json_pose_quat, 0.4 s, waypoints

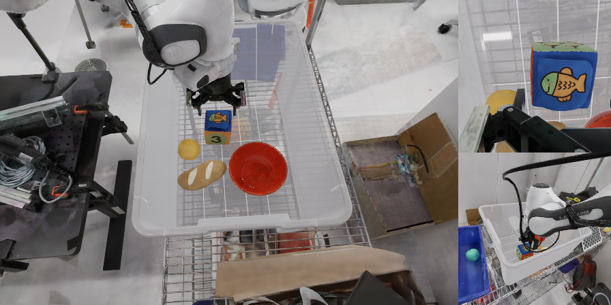R 695 71 117, 0 -4 -100, 100 -3 0, 89. Camera 719 -352 708, 1 45 -89, 100 -3 0
{"arm": {"position": [0.695, 0.071, 0.117], "rotation": [0.013, 0.716, 0.698, -0.015], "gripper": 0.089}}

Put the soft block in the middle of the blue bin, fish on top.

{"arm": {"position": [0.695, 0.072, 0.056], "rotation": [0.006, 0.719, 0.695, -0.009]}}
